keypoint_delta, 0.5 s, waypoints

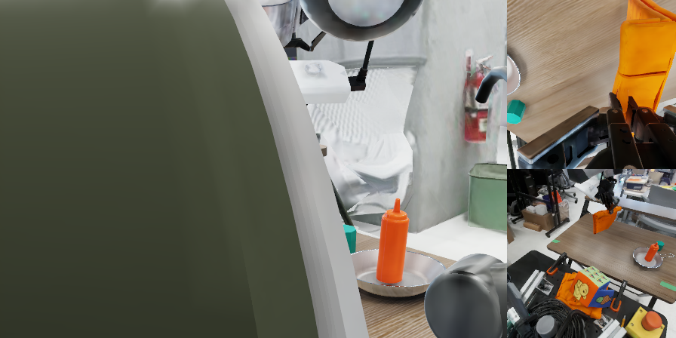R -22 197 801, -9 93 36, -97 0 -24, 9. Camera 370, 0 23 97, 100 0 0

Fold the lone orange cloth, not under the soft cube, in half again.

R500500500491501497509501501
